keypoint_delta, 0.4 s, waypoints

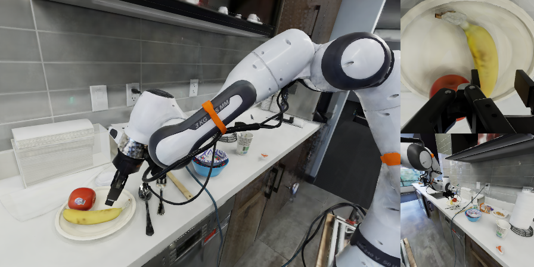R -212 441 479, -37 93 -7, 14 -2 -99, 42. Camera 535, 5 40 91, 99 -11 0

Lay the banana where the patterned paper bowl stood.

R483501494491496491498499502
